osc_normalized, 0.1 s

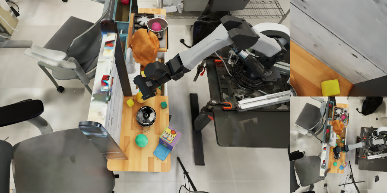R 595 163 228, 71 20 -67, 53 -79 32, 50. Camera 541 588 1033, 3 -45 -89, -100 -7 0

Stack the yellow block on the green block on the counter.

[0.062, 0.026, -0.041, 0.002, -0.002, -0.008, -0.34]
